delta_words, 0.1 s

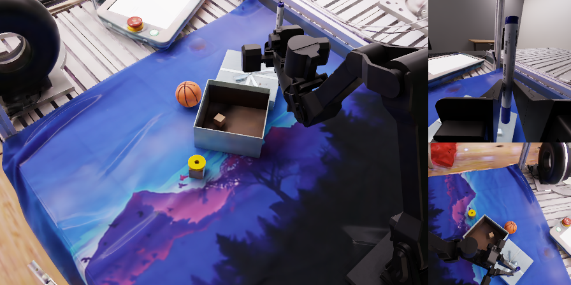R 153 578 737, -10 7 99, 99 -5 10, 11. Camera 711, 1 80 60, 100 -1 0

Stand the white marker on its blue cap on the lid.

R right 3 down 5 away 7 tipaway 3 tipleft 2 close 5
